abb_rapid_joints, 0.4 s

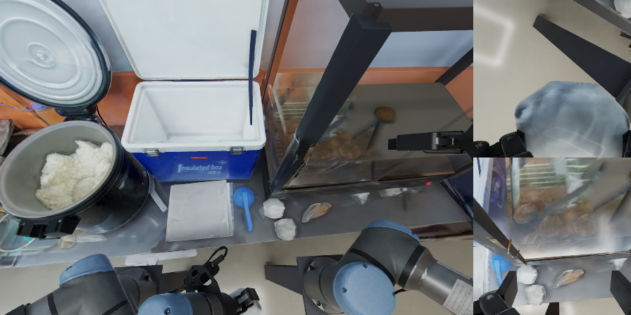R joints -52 -34 -113 -99 74 36, 261 -365 613, 49 2 -87, -3 -100 -4, 88. L joints -143 -49 -156 -48 70 -85, -33 -27 302, -10 -43 -90, 49 -81 33, 69. Camera 71 -1 942, 47 -5 -88, -5 -100 3
T_ROB_R: MoveAbsJ [-51.7,-33.6,-113.1,-98.8,73.5,36.1], vmax, fine, tool0;
T_ROB_R: g_MoveTo 87.6;
T_ROB_L: MoveAbsJ [-143.5,-48.5,-155.9,-48.2,70.4,-85.3], vmax, fine, tool0;
T_ROB_L: g_MoveTo 69.3;

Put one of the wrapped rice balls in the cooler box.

T_ROB_L: MoveAbsJ [-132.5,-64.2,-136.1,-57.5,77.3,-89.6], vmax, fine, tool0;
T_ROB_L: g_MoveTo 59.5;
